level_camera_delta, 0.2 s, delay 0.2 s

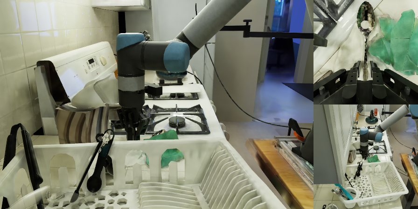R -71 332 686, 0 100 0, 66 0 -75, 22. Camera 365, 0 31 95, 100 0 0

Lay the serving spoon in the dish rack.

R502508500500501500478
